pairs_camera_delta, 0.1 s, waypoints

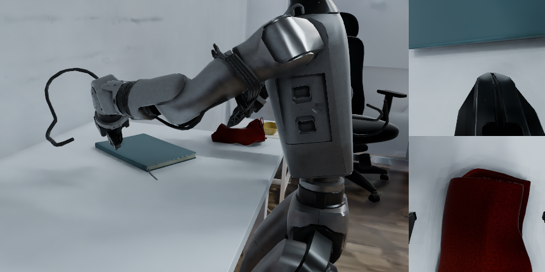R 75 -42 1134, -67 68 30, 17 -26 95, 82. L -194 15 919, -6 59 80, 50 71 -49, 0. Camera 334, 3 -96 -28

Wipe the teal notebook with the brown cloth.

R: position x=+0 y=+10 z=+3 rotation rx=+0.2 ry=-0.5 rz=+0.2 | L: position x=+0 y=+0 z=+0 rotation rx=+0.3 ry=-0.1 rz=-0.4
